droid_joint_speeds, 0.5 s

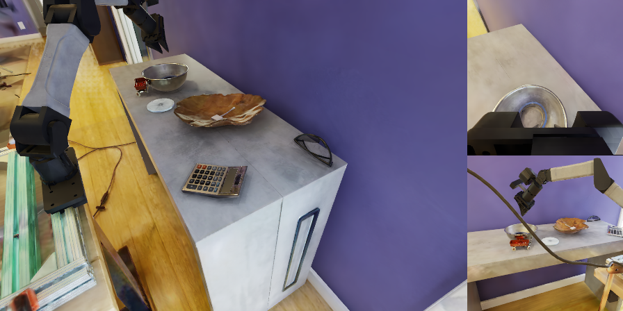R joints 50 145 136 -36 10 -7, 433 458 164, 59 43 -69, 72 -66 21, 26. Camera 118 -530 433, 41 65 -64, 83 -56 -4

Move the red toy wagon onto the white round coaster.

[0.13, -0.16, -0.19, -0.23, -0.19, -0.11, 0.65]
